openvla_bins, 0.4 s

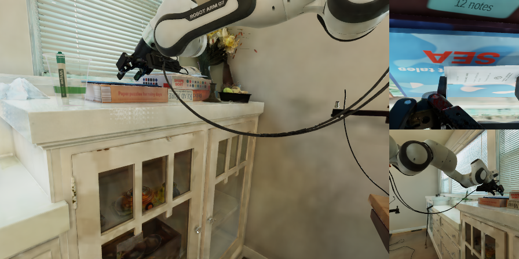R -246 -191 749, -66 54 52, -56 12 -82, 71. Camera 63, 6 -98 -20

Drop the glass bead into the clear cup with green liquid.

127 128 127 128 128 128 254
